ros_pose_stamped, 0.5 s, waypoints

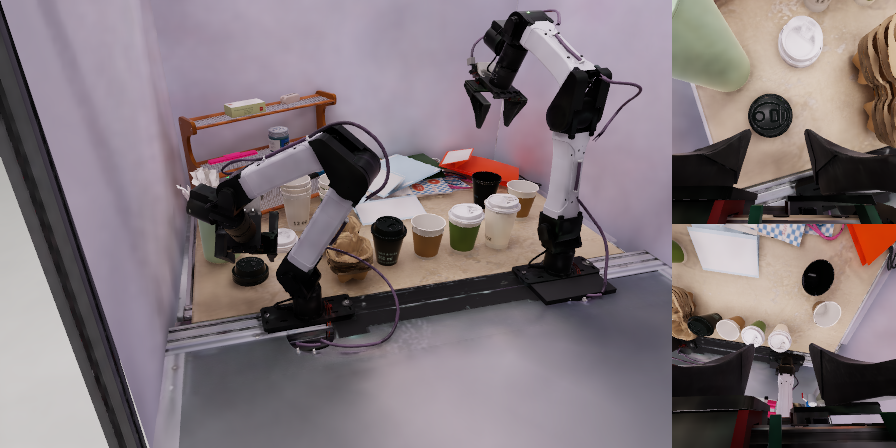R 295 -258 308, 32 12 -94, 15 -99 -7, 85. L 170 405 75, 66 -21 -72, -26 -96 4, 85. Camera -779 419 675, 85 -20 -49, -23 -97 -1
right_pose: {position: {x: 0.2948, y: -0.2582, z: 0.3076}, orientation: {x: -0.982, y: -0.069, z: -0.169, w: 0.049}}
right_gripper: {position: 0.0852}
left_pose: {position: {x: 0.1700, y: 0.4053, z: 0.0747}, orientation: {x: 0.921, y: -0.115, z: 0.365, w: 0.067}}
left_gripper: {position: 0.0853}

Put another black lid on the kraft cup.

right_pose: {position: {x: 0.2948, y: -0.2582, z: 0.3076}, orientation: {x: -0.982, y: -0.069, z: -0.168, w: 0.049}}
right_gripper: {position: 0.0854}
left_pose: {position: {x: 0.1927, y: 0.4164, z: 0.0498}, orientation: {x: 0.924, y: -0.097, z: 0.368, w: 0.045}}
left_gripper: {position: 0.0862}
